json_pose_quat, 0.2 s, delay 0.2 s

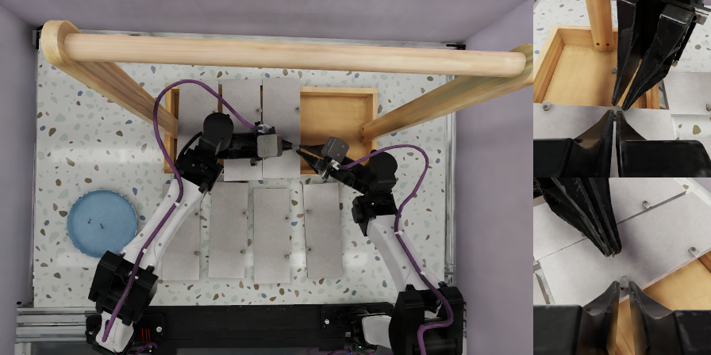R 448 -152 98, 50 83 -24, 86 -52 0, 9. L 455 -112 127, 4 -98 -19, -100 -4 3, 5. Camera 378 -20 900, 1 -6 -100, -2 -100 5
{"right": {"position": [0.448, -0.152, 0.098], "rotation": [0.304, -0.686, -0.387, -0.537], "gripper": 0.009}, "left": {"position": [0.455, -0.112, 0.127], "rotation": [0.447, 0.562, -0.527, 0.453], "gripper": 0.005}}

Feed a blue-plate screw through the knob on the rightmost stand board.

{"right": {"position": [0.443, -0.155, 0.089], "rotation": [0.313, -0.691, -0.382, -0.528], "gripper": 0.004}, "left": {"position": [0.453, -0.115, 0.111], "rotation": [0.457, 0.565, -0.530, 0.438], "gripper": 0.000}}
